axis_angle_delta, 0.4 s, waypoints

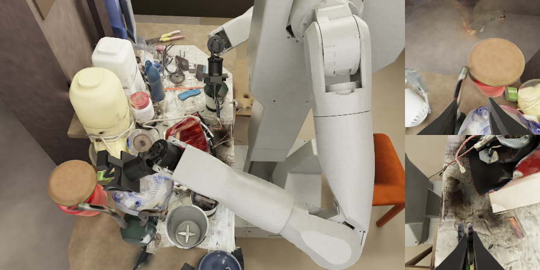R 238 -94 153, -1 58 -81, 100 2 0, 7. L 539 384 355, 82 11 -57, 13 -99 0, 36. Camera 270 739 1152, 1 -54 -84, -100 -2 0

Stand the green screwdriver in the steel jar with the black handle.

right position: 0.3 -1.3 3.5; rotation: 1.00 0.02 -0.08 13.8; gripper: 0.0
left position: 0.0 0.0 0.0; rotation: 0.57 -0.63 0.53 0.2; gripper: 3.6
